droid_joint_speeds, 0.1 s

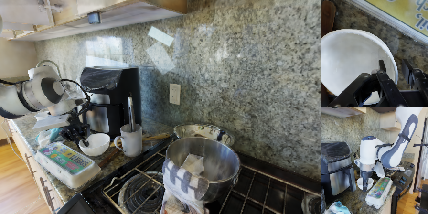R joints 4 22 14 -130 -43 155 20, 536 175 42, 22 -14 -96, -55 79 -25, 32. Camera 304 -472 427, 72 61 -33, 65 -76 0

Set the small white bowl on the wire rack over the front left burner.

[0.00, 0.00, 0.00, 0.00, -0.01, 0.01, 0.00, 1.00]
